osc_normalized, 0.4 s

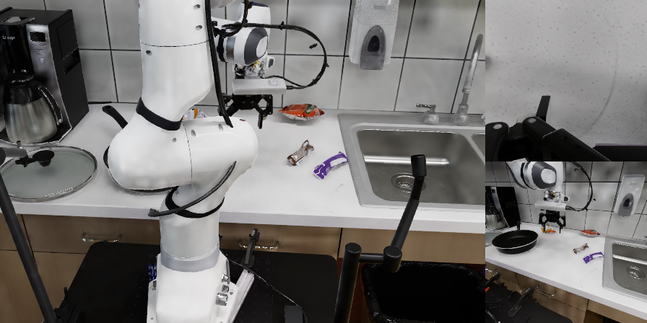R 493 -72 315, -1 6 -100, -29 95 6, 87. Camera -715 -143 950, 85 5 -52, 7 -100 1

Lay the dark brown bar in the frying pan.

[0.189, -0.630, -0.090, -0.038, -0.003, -0.622, -1.00]
